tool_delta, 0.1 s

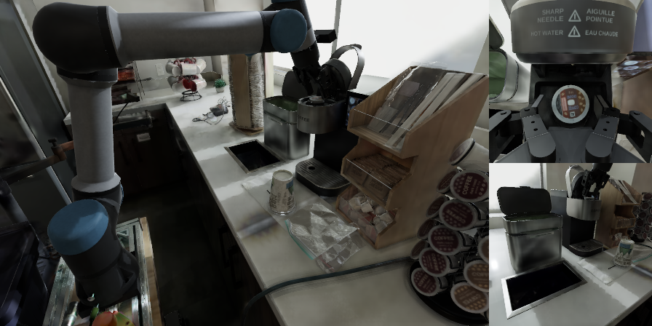R 214 200 765, 37 91 19, 46 0 -89, 59. Camera 520, -4 50 87, 100 8 0

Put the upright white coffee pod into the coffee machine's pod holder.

R500500480500500500517
